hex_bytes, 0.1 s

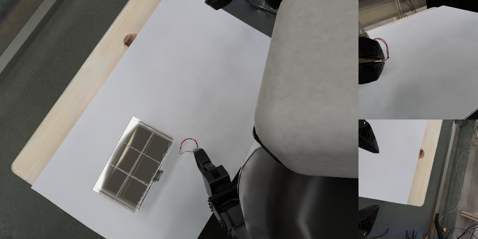R 81 834 510, -53 83 17, 29 -1 96, 92. L 48 960 79, -35 69 64, 21 72 -66, 2. Camera 1032, 0 98 18, 100 0 0

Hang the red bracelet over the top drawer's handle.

80080080080080080000079680B7DA8C07636E7FFF
